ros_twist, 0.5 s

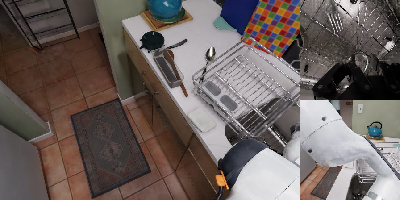R 384 -489 106, 30 22 -93, 37 87 33, 40. Camera 138 52 999, 53 1 -85, 0 -100 0

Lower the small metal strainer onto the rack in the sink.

twist: {linear: {x: -0.005, y: 0.005, z: 0.174}, angular: {x: -0.11, y: 0.15, z: 0.03}}
gripper: {position: 0.040}
